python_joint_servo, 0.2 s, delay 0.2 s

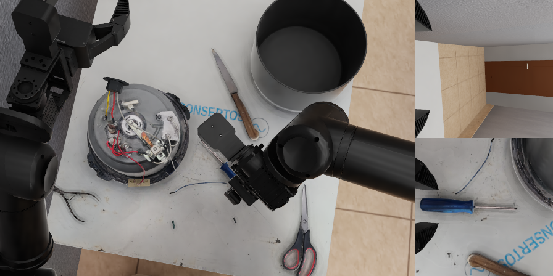R joints -86 -31 104 -105 -130 58 -49, 333 -56 50, 5 7 -100, 78 -62 -1, 45. L joints -15 10 4 -135 11 70 -5, 581 231 290, 95 -14 -26, -15 -99 0, 94. Camera 206 -1 1023, 21 3 -98, 15 -99 0
right.servo_j([-1.497, -0.533, 1.815, -1.829, -2.266, 1.012, -0.847])
right.gripper.move(0.045)
left.servo_j([-0.259, 0.169, 0.069, -2.357, 0.197, 1.230, -0.081])
left.gripper.move(0.094)

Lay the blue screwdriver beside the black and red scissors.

right.servo_j([-1.479, -0.530, 1.821, -1.825, -2.256, 0.989, -0.854])
right.gripper.move(0.044)
